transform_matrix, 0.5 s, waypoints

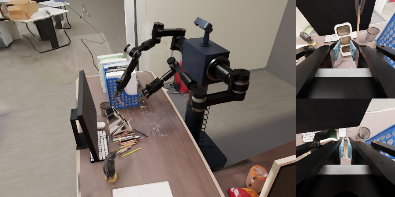R 635 -92 272, 46 -14 -88, -25 -97 2, 7. L 486 -16 253, 82 -1 -57, -12 -98 -15, 26. Camera 868 1242 1154, -28 -78 -56, -94 34 0
right matrix: 0.850 -0.254 0.462 0.635 -0.214 -0.967 -0.138 -0.092 0.482 0.019 -0.876 0.272; gripper: 0.007
left matrix: 0.553 -0.118 0.825 0.486 -0.193 -0.981 -0.010 -0.016 0.811 -0.153 -0.565 0.253; gripper: 0.026

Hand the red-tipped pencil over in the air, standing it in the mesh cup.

right matrix: 0.660 -0.279 0.698 0.733 0.002 -0.928 -0.373 -0.191 0.752 0.247 -0.612 0.226; gripper: 0.003
left matrix: 0.553 -0.118 0.825 0.486 -0.193 -0.981 -0.011 -0.016 0.810 -0.154 -0.565 0.253; gripper: 0.027
